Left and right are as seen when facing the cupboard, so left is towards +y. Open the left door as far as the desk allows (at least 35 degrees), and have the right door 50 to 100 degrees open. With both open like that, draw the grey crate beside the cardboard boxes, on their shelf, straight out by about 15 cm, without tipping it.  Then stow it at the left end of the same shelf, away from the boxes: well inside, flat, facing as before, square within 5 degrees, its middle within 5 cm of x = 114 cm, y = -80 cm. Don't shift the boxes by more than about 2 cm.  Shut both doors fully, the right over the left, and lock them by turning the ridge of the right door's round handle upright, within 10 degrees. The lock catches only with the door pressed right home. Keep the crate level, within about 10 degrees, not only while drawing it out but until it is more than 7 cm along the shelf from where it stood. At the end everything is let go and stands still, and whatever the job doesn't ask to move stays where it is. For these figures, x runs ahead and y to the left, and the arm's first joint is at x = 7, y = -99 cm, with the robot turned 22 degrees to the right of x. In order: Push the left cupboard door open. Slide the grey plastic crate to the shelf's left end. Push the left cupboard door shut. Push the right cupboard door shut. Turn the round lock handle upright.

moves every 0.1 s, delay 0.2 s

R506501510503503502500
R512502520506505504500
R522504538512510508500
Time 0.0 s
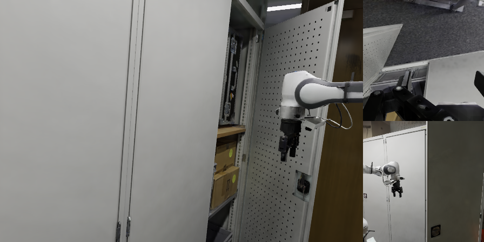C505 R612551481508599506431510429087e693494394

R533506551517514510500
R545507565523519514500
R553508572526522516500
R558509577529523517500
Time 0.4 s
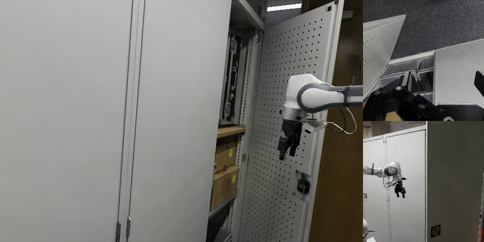C505 R616552492502599516424512436087e694495392

R559509578530524518500
R558510578530524518500
R557510577529524518500
R552509569526522516500
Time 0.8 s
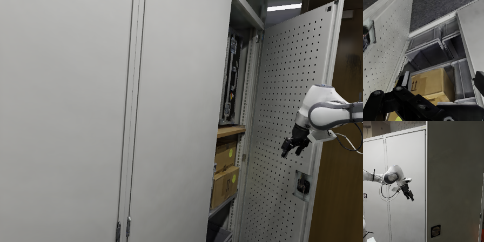C505 R632554517492590543410512458087e694498385

R547508563523520514500
R538507550517515511500
R532505541513512508500
R527503527508507505500
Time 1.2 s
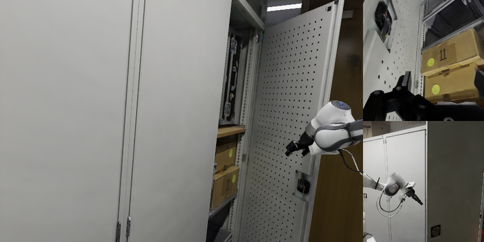C505 R645556536490575565402505479087e689497384

R525500517505503503500
R522499510503500501500
R520498505
R516498503502497499500
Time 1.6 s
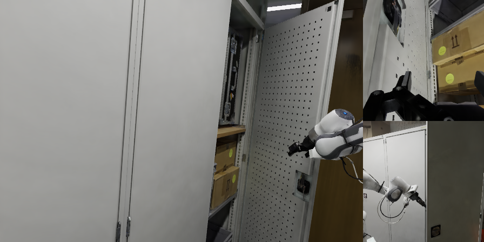C505 R655558546491568573401500489087e685494390

R513498502501497499500
R515498502501496499500
R518498503502496499500
R524497504502495499500
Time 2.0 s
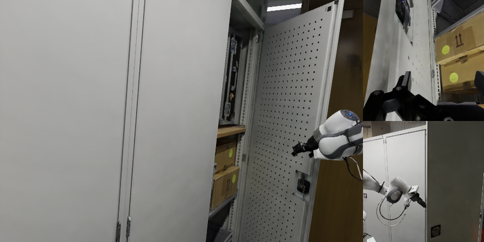C505 R660558547491568573401499488087e687494391

R529497505502495499500
R535496506501495500500
R538495508501494500500
R539493510502494500500
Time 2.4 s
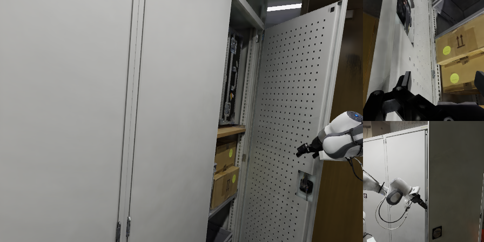C505 R666559548489568573401500485087e691494392

R538493511501493500500
R534493510501494500500
R531493510500494500500
R527494509500494500500
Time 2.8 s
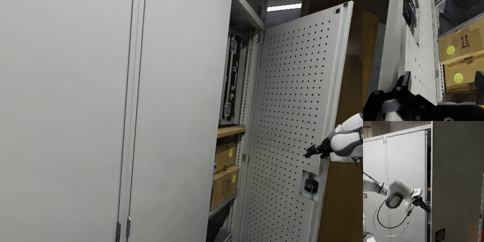C505 R678559550486567573402500481087e699496393

R524494509500494500500
R520494507500495500500
R517494506500495500500
R510494504499496501500
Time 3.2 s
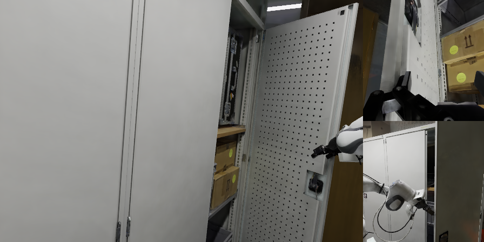C505 R687559553484567573403500478087e704497395

R505494502499496501500
R501494501500497501500
R500494500
R500495500
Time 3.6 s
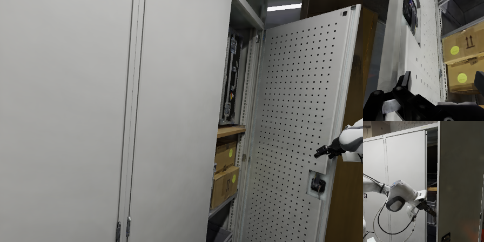C505 R690559554482567572403500476087e707497396

R500495500
R500495499
R500496499
R500498499
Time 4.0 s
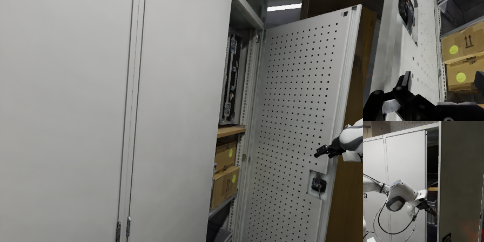C505 R690558555481567572403500475087e707498396

hold
hold
hold
hold
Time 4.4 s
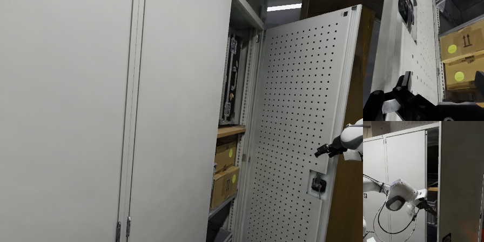C505 R690557554480566572404500474087e709498395

R489502502500496500500
R477502503501493501500
R458503504502486502500
R444502505503481503500
R428501506505476504500
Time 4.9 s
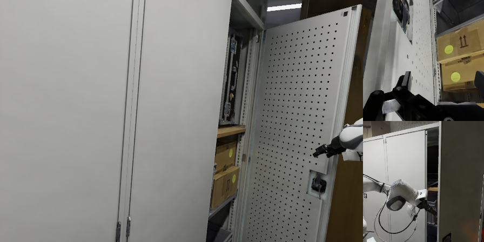C505 R686558555477566571405500469087e710499397

R417501507506472505500
R410500508507470505500
R406499509508469506500
R406499510508468507500
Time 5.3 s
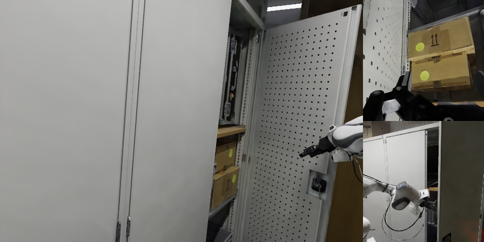C505 R665560556458564564416498447087e720502406

R406498511508467507500
R407498512507466509500
R407499511506465510500
R407499511504463511500
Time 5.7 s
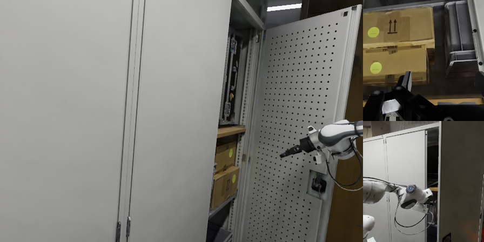C505 R635563558435558549438498421087e729509427

R408499511504462512500
R408499513503461513500
R408499514502460514500
R412500516501461515500
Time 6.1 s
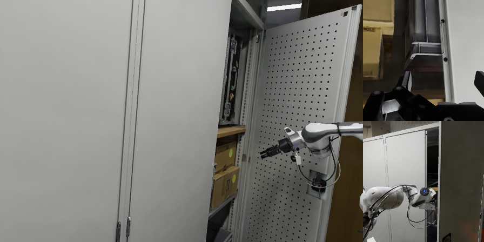C505 R606566558418552522473498404087e730521454

R416500519501463515500
R429499521500468513500
R440498522500473512500
R458495522501481509500
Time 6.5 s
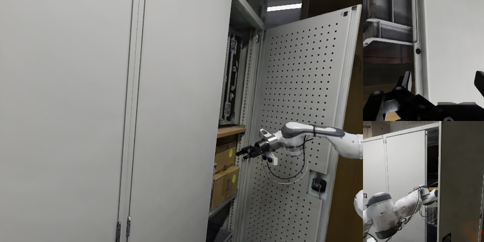C505 R578569558411543485515497401087e718538481

R472492523502488506500
R489490521502494504500
R500489520503499501500
R507489518503501500500
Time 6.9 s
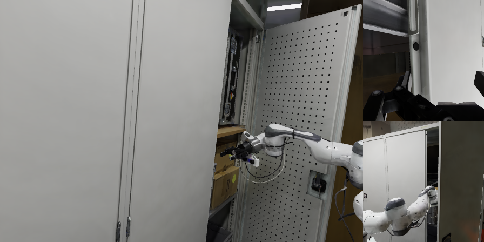C505 R563571559413534464537497407087e701550494

R509490515503502499500
R507490513503503499500
R505491512503503499500
R504491509503502499500
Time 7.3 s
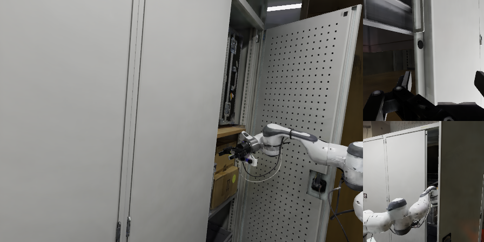C505 R562571561414532461540497408087e697552496

R502491506
R501494502
R501497500
hold
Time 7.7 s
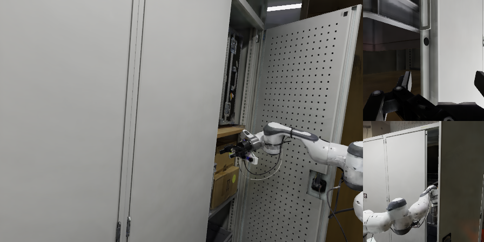C505 R563569564413533464538500408087e697552496

hold
hold
R490501495
R480501490
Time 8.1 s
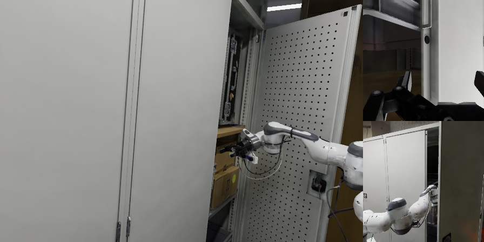C505 R563568564413534464538500408087e697552496

R469501486
R461501484
R457501484
R458501484
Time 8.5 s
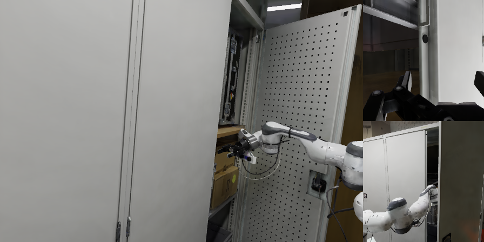C505 R558568561414534463539499408087e695552496

R471502486
R483503489
R497503491
R505503492
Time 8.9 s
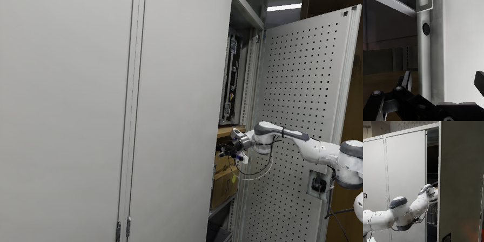C505 R547568556414534462540499408087e690552497

R512503491
R516502489
R521501486
R524501484501502499500
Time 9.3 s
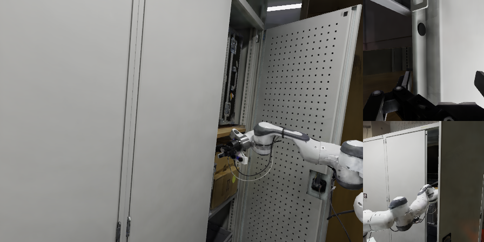C505 R547568554414534462540499408087e691552497

R531502477501501498500
R537502473
R544502467502500497500
R549502461502500497500
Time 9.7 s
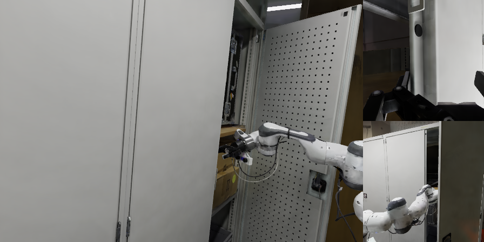C505 R553568551414534463539499408087e698551495

R556502453502500497500
R560503447502500497500
R564503439502500496500
R566504433502499496500
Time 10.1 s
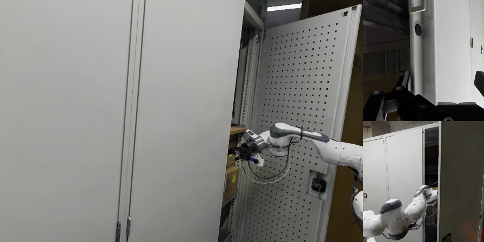C505 R566568543415536462541499409087e712549489

R566505427502499496500
R564505423502499496500
R561505419502498496500
R559505417502497496500
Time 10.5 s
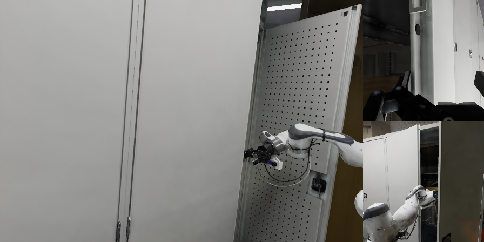C505 R585567527417540462542499409087e730546475

R554505417502495496500
R551504417502493497500
R545501419502492499500
R541498421501492501500
